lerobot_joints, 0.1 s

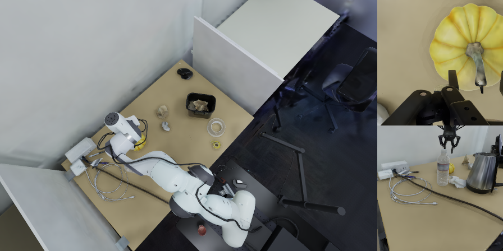R joints 19 39 -19 -75 13 113 56, 731 66 150, 0 1 -100, 84 54 1, 46. Camera 273 49 1300, 21 -22 -95, -75 -66 -1
{"j1.pos": 18.7, "j2.pos": 38.8, "j3.pos": -19.1, "j4.pos": -74.8, "j5.pos": 12.6, "j6.pos": 112.6, "j7.pos": 56.1, "grip.pos": 52}

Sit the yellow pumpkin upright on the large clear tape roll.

{"j1.pos": 19.0, "j2.pos": 39.7, "j3.pos": -19.4, "j4.pos": -73.3, "j5.pos": 12.5, "j6.pos": 111.5, "j7.pos": 59.0, "grip.pos": 52}
